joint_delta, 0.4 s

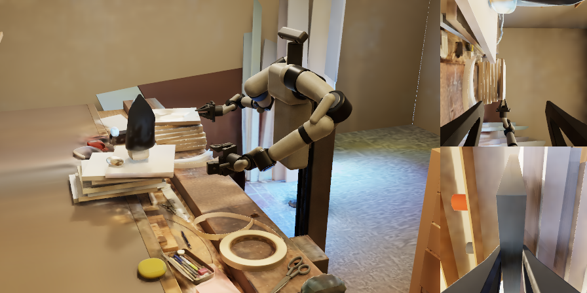R joints 35 51 68 -52 111 74 -41, 186 -667 201, 100 -9 1, 1 0 -100, 19. L joints -26 84 -56 -118 126 28 -42, 367 121 272, 43 -90 0, 1 0 100, 59. Camera 905 1704 913, -32 -88 -34, -94 34 0

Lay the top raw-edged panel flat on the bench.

R507463540474511511546481 L500500500500500500500501
